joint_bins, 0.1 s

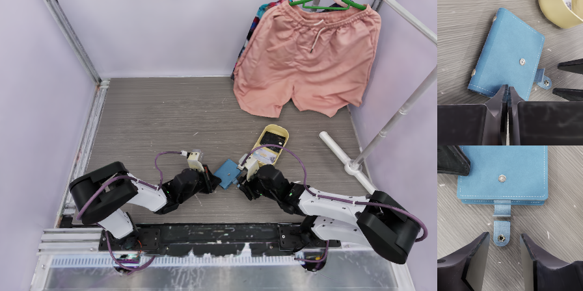R joints 49 62 13 12 1 0, 185 -95 36, 54 60 -59, 74 -67 0, 36. L joints -57 92 19 47 -12 -45, 206 3 34, 65 -62 -44, -33 -75 58, 0. Camera -175 -11 949, 50 1 -87, -1 -100 -2

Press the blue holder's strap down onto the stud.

128 131 127 132 128 128 101 128 128 128 128 128 128 0
